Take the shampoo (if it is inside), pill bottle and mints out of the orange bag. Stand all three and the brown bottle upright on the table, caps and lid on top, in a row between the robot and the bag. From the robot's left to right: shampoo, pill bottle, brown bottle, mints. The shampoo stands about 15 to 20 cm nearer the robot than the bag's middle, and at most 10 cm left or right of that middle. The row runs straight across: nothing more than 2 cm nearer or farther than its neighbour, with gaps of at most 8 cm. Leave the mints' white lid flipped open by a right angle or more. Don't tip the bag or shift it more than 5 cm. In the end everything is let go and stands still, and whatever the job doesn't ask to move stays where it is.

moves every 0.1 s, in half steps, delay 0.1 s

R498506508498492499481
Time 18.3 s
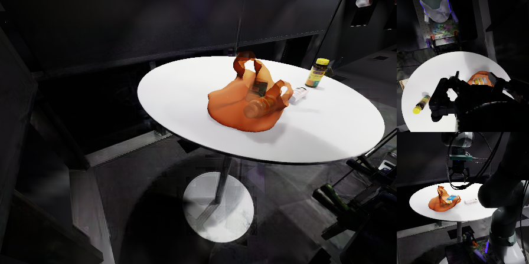C539 R575509335501598481405495468088e647409259

R495512515496484499481
R497518530493462496484
R497522545491442495495
R498528562490422493500
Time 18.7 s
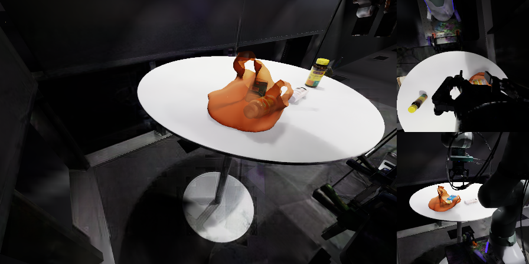C539 R576511336503598480409495459069e646409262

R500532569488412490500
R502536576488406486500
R504538578488406484500
R505538581491406483500
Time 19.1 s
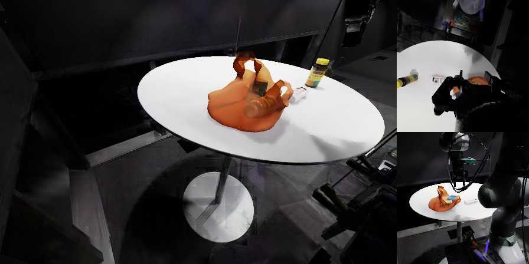C539 R577517345516597481434496425069e639409272

R505540583492406483500
R505538583494406484500
R502540584496406484500
R500540585500406485500
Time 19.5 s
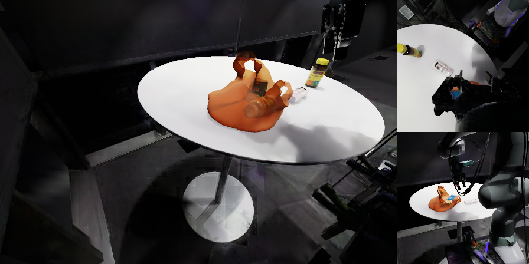C539 R579524356531594490476497403069e632412281

R500540584500404485500
R499540581502404486500
R498540577504404487500
R500542571505406489500
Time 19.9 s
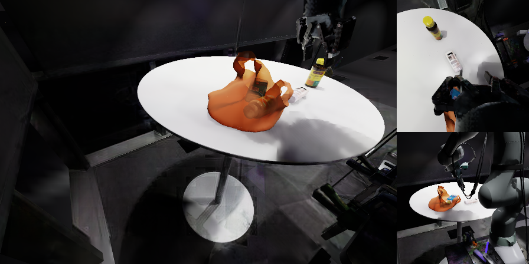C539 R579531368539592508523498403069e628414286

R500544565507410490500
R506552556507430492500
R514558550508450494500
R520558537503472497500
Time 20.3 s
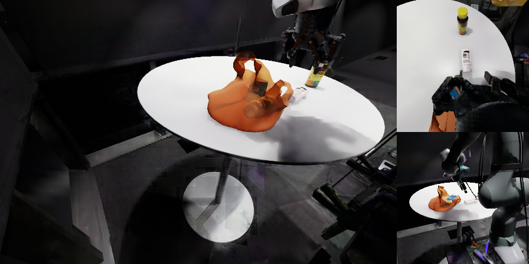C539 R579538377537589527560500420069e626415288

R523556528500486500500
R517536520500492500500
R508518515
R503502511
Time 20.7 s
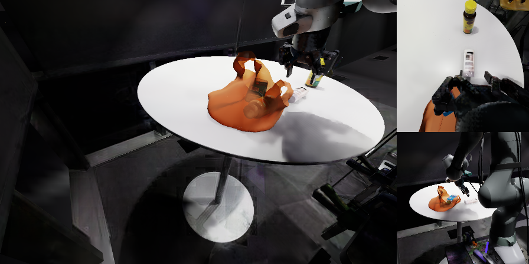C539 R582546380536588530566499425069e625417292

R500496508
R500494508
R500494508
R502494507
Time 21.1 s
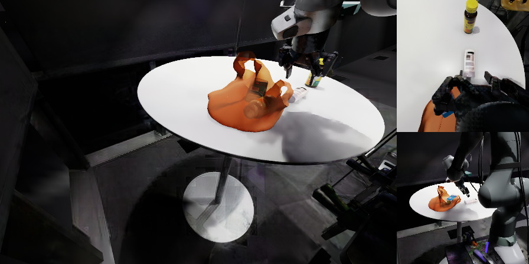C539 R582547381536588531567499425069e624417293

R503496505
R503496503
R502496501
R502496499
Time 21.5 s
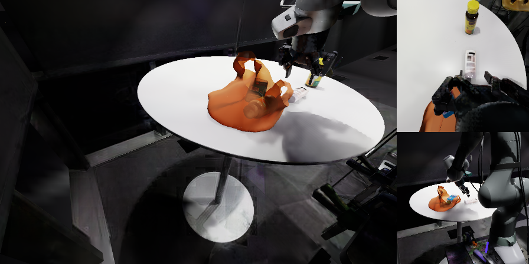C539 R582546382535588532567500426069e624417293

R501496498
R501498498
R503498497
R503500497
R503500497
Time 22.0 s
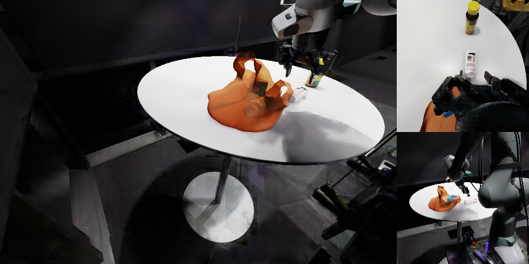C539 R582546382535588532567500426069e625417292

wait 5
R500516506499502502500
R502532513499504502500
R508552521
R512570529
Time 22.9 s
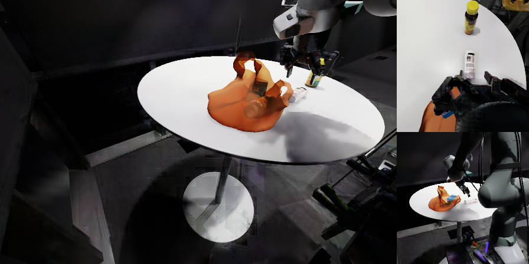C539 R583547382535588532567500426069e625417293

R514582531
R515584534
R512576529502506501500
R511564526502506501500
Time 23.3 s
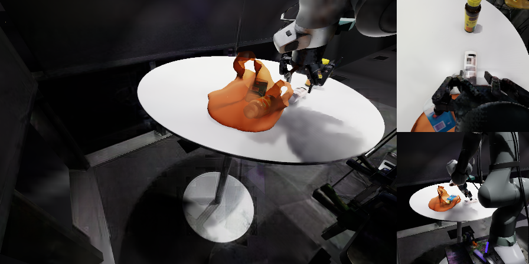C539 R587556384535589531567499426069e623420298

R501544523502506501500
R492528521504506501500
R486516519504504501500
R485512516504504501500
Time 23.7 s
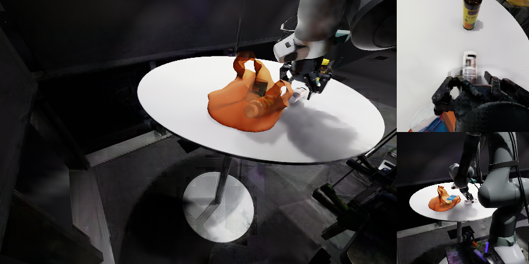C539 R589561386535589530567498426069e621422301

R487512515504504499460
R488512513504504499460
R488512511502504499460
R489510507502502501460
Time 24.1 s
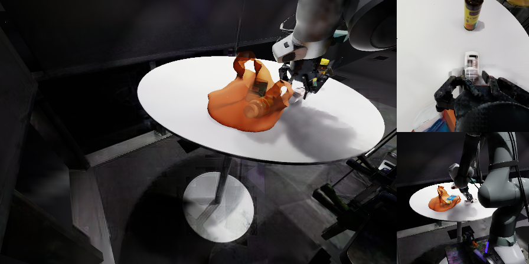C539 R589562387535589531566500425050e621423302

R495508503500502500460
R499508498500502500460
R501508496499502498460
R501508496499500498460
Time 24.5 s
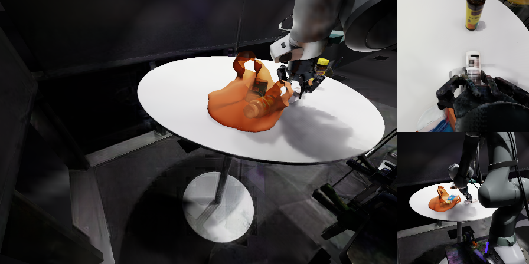C539 R588562388535588531566501425043e620423303

R502508494
R502508494
R502508494
R502508494
R506482493
R512456495501498496490
R523420471494496505490
R534384450488494513490
R553366399469494535490
R569368366459494548490
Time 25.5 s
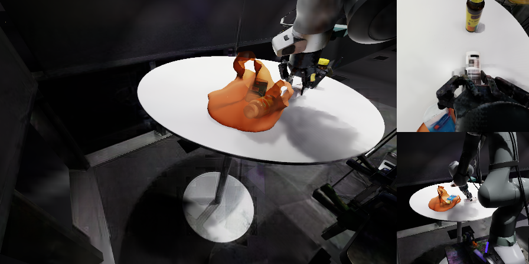C539 R587556387532590528566500425043e624420299

R567392374464494544490
R557414373464496552490
R536444400475496541490
R527454389466500550490
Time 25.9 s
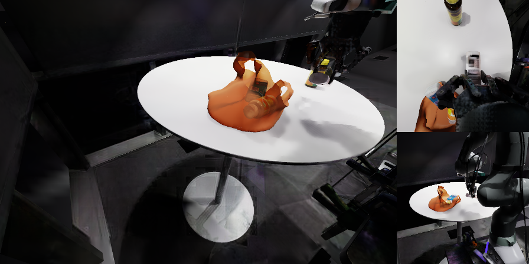C539 R594543373511599509565500424043e636411283

R511464380457504560490
R496466367449508573490
R474470365447508580490
R453476363448508585490
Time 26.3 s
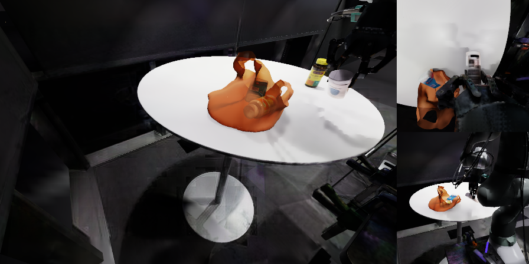C539 R596541359487599489561499421043e642409275

R420476370449508587490
R396476381451508588490
R380480404457508581490
R377488424463508575490
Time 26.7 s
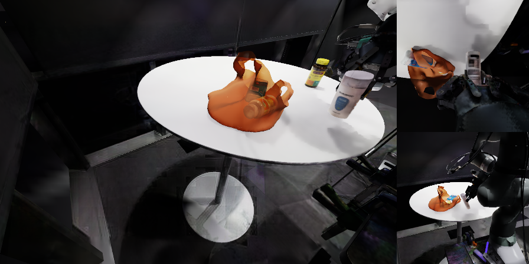C539 R587539340449578463555497417043e644409276

R401512448475506557490
R426532468485506544490
R456538485494504527490
R475536494499504516490
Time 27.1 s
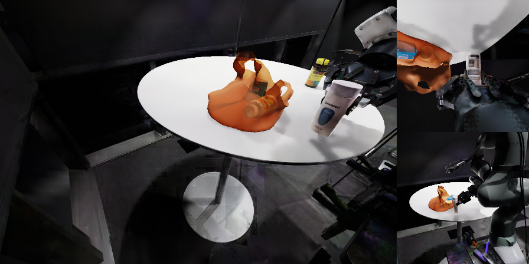C539 R572543328428552453552496415043e637413288

R483516501502502513490
R484496506505502512490
R483482508507502512490
R485480508507502511490
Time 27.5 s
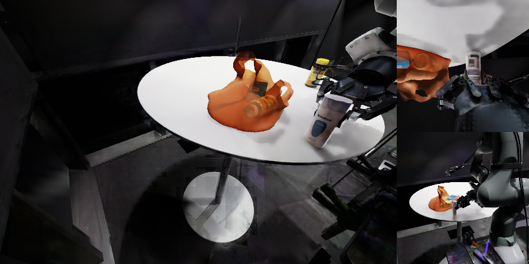C539 R571548327427549452552495415043e633415294

R486480506507502511490
R486480504507502511490
R489482503505502510490
R494484500504500507490
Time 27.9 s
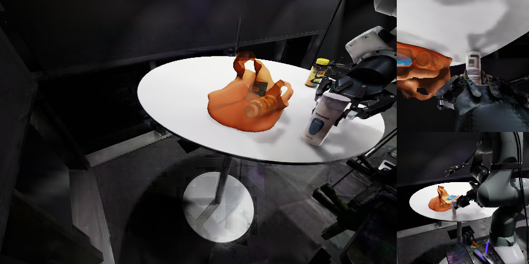C539 R569548328426548454552497414043e633415294

R497486497
R501490498
R501492498
R503496497
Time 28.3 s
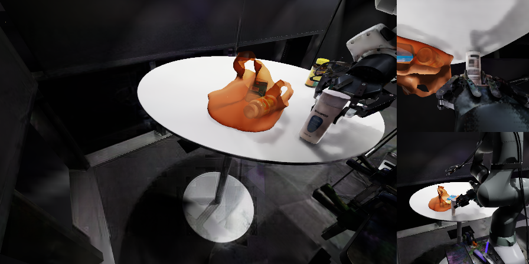C539 R568546328425547454552500415043e633415294

R503498497
R504500495
R504502495
R503502497
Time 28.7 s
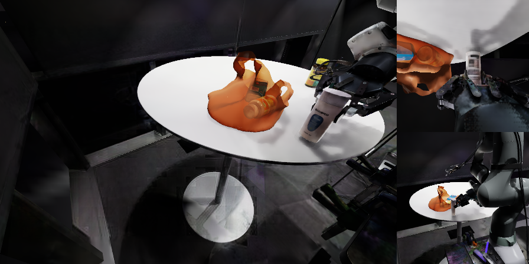C539 R568546328425547454552500415043e634415293

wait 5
R501506504
R499510504498500499490
R499516504
R499520504496500499490
R499524504
R499528504494500498490
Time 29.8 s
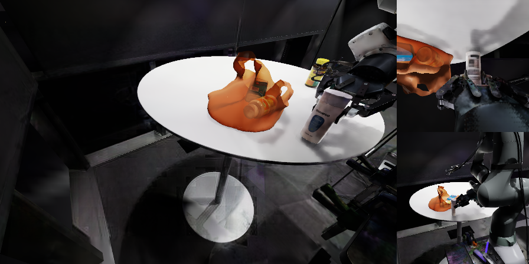C539 R569546328424547454552500414043e634415293

R497526503
R496522505
R496516507498498499526
R493514508498498499526
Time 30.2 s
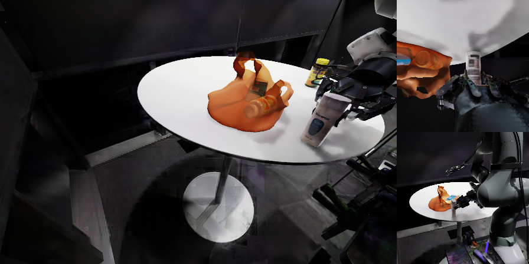C539 R569548327424547454551498414043e633416295

R493512508498498499526
R494512507498498499519
R496512505498498499509
R498510501
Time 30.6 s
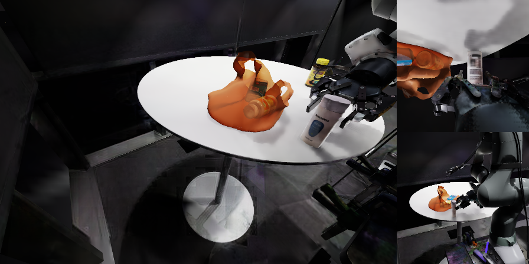C539 R569548328425546454551498414069e632416296

R500506500
hold
hold
R502496501
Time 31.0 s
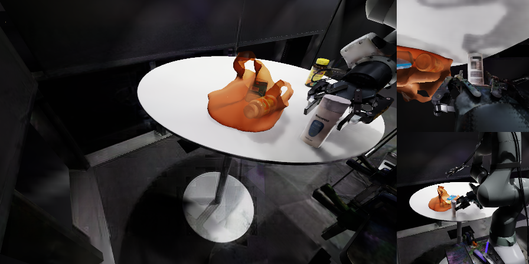C539 R568550328425546453552496414069e631417297

R502496501
R502496499
R510480503
R517466507501502502500
R536440519502500499509
R553420526502498492509
R548428543514500467507
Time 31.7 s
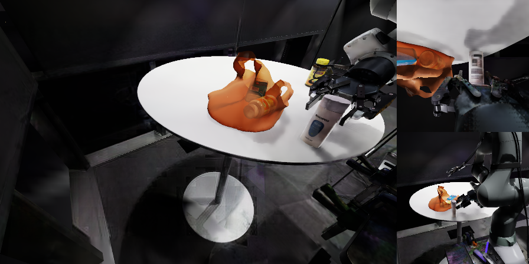C539 R570547330424546453552498414075e633416295

R533444558527504445500
R500458565540504428500
R472464565546502422500
R451464565549500421500
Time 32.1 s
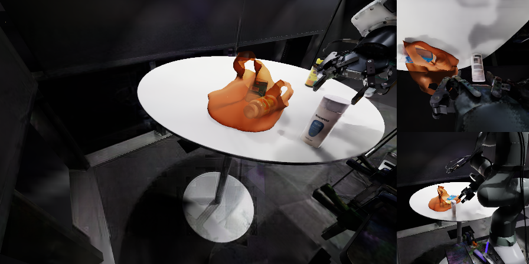C539 R575540340438568460551497414079e639411285

R444466569551500421500
R442468575550502423500
R442470581552502424500
R443472585553502426500
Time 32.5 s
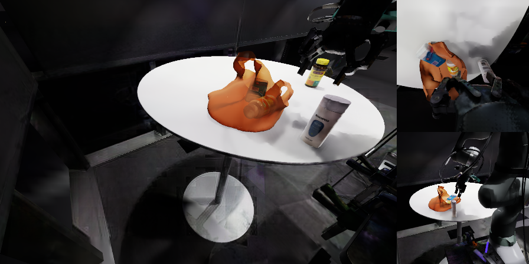C539 R568535349473594479553496415079e638410276

R440476589555500427500
R438490582552498430500
R440502574549496433500
R441530545535496454500
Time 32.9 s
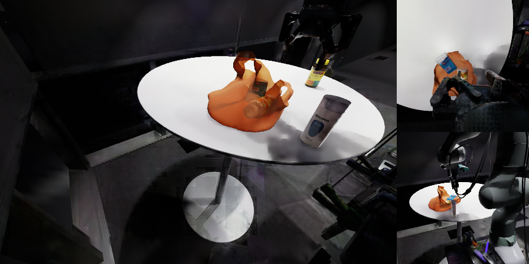C539 R563531359512599506555499417079e631412279

R442552520523498473500
R453562503512498489500
R468556497508500494500
R475534501507500498500
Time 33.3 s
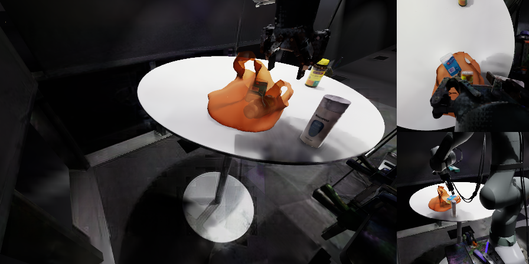C539 R557538360527595516558498418079e622416286

R477514506508500502500
R479502508508500502500
R479496508507502504500
R481496507507502504500
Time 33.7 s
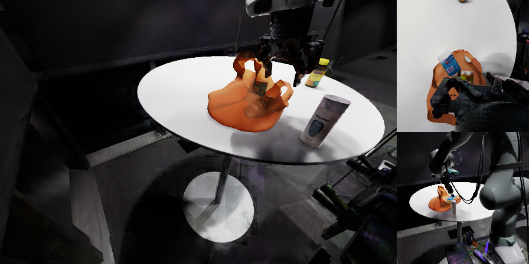C539 R556541360528595516558497419079e620417287

R482498505508502502500
R484500504506500502500
R489502501
R493502502
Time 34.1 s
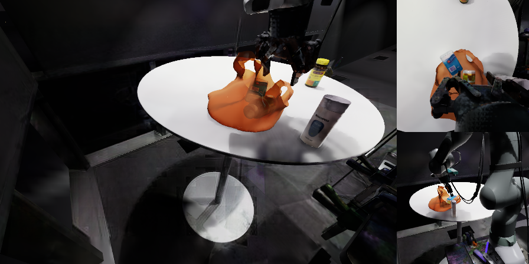C539 R554540360527595518558499418079e620417287

R499502504
R501502504
hold
hold
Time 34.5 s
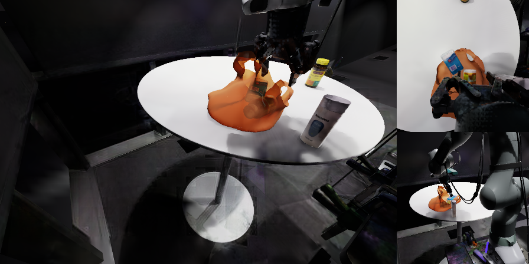C539 R554541360527595519558500418079e619417287

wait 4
R493518496
R485538495
R476562491
R469580486
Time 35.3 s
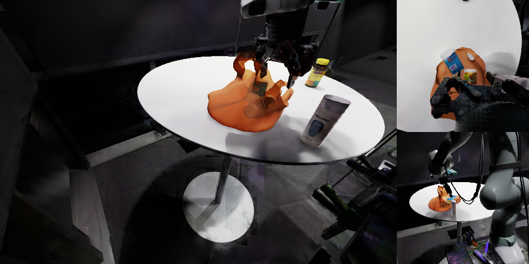C539 R553543360526595519558500419079e618418288

R467588486
R467588484
R473578486
R479566485
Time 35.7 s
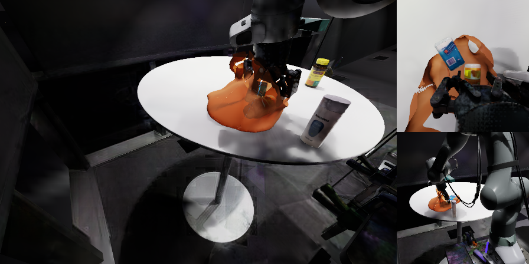C539 R549555357527595519558500419079e612422292

R486540490
R493528489
R495530488
R496530486
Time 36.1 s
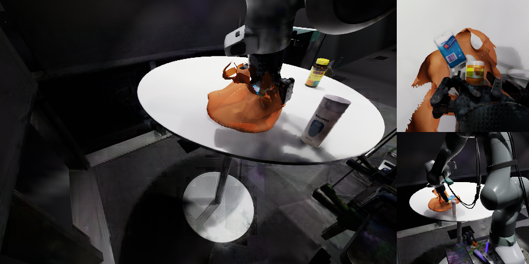C539 R547558357527594520559500419079e610424294

R496530486
R496530486
R496530486499502502460
R496530486499502502460
R498530487498502501460
R503534484498504501460
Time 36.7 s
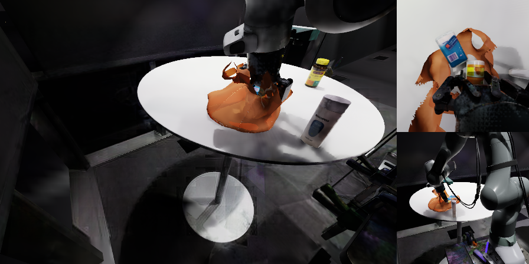C539 R546558358526594521560501420060e609424294

R506536485498504501460
R506536485498504499460
R507536483496504499460
R507536483
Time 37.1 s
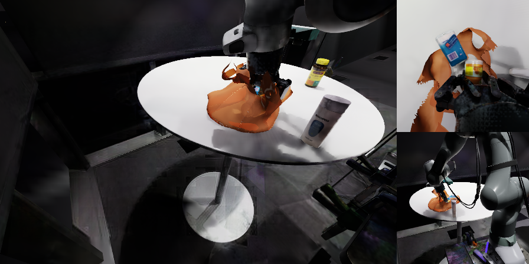C539 R546558358526594521560501420055e610424293

R507536483
R507536483
R507536483
R513516485
R520498487496502499490
R531464495
R542432498
R560392509
R574358518497498497490
R599344504493496504490
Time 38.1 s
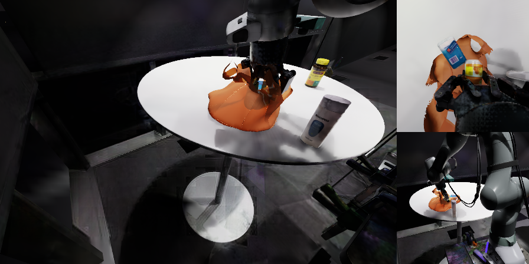C539 R548551361527594521559502419055e613421291

R619344485488492511490
R624390441469488535490
R620432406454482555490
R604468395446482569490
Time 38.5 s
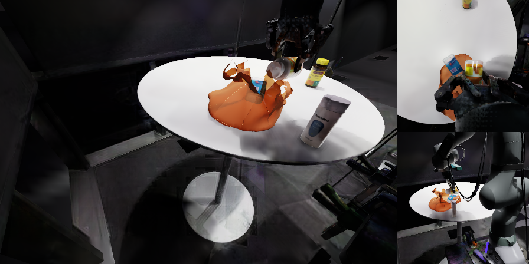C539 R560531362518597514561500421054e627413282

R591488404445482573490
R575506418444486575490
R557518429444488575490
R544532436440488576490
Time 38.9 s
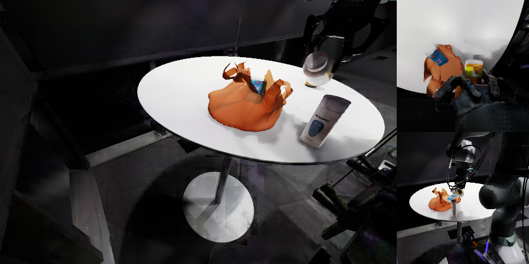C539 R573530351483597484566499424054e641409274

R531538445438488575490
R522544454436488575490
R517548463436488575490
R509546476442492568490
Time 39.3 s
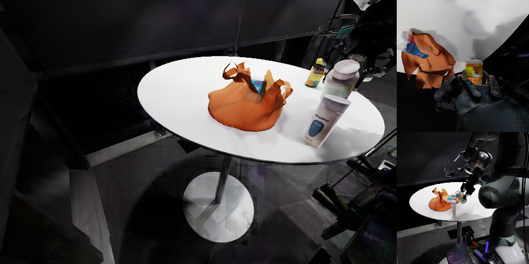C539 R580536341453575453569498428054e640411283

R506544487450494562490
R499554496463498545490
R492560498475498534490
R487554500487500523490
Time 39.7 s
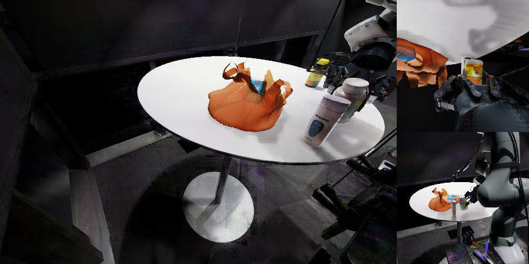C539 R585546337439548437571497430054e632420303

R484542499493502517490
R481516501496502513490e509520534
R480494504498502514490e518508518
R483484509500504513490
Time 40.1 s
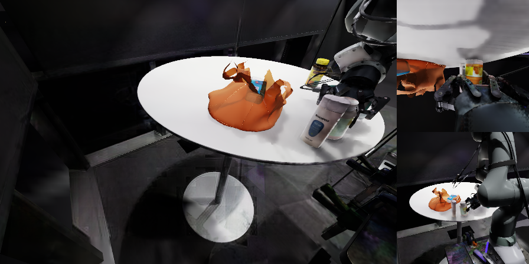C539 R585555335439543434572496431054e628426312

R488484507501504511490
R490486505502502509490
R489486503502502509490
R489486503502502509490
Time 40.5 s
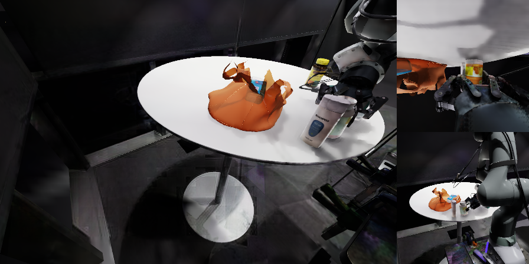C539 R584554336437542434571497430054e629427313

R491488502502502507490
R494490500
R496490499
R499492498
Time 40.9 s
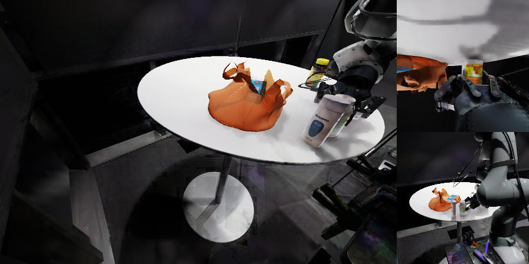C539 R583554337436541435571499430054e630427313

R499492498
R499492496
R501494496
R501496496
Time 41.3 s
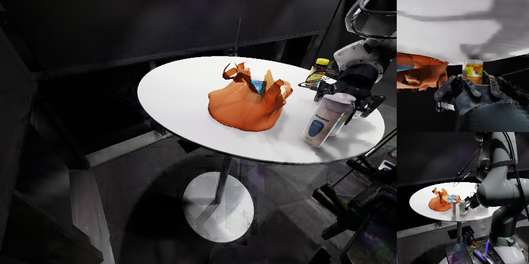C539 R583553337436540435571500430054e630427313

R503500497
R503500497
R503500497
hold
